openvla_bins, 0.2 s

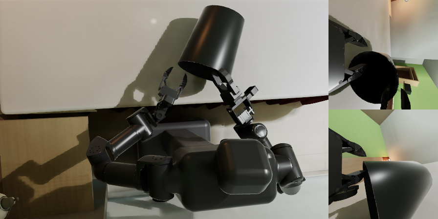R 232 -165 1347, -54 -82 -17, -39 7 92, 51. L 66 -178 1437, 41 -89 18, 89 44 15, 62. Camera 2147, 16 7 -99

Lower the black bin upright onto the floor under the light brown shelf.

136 148 126 128 126 127 140 127 128 128 128 128 128 165
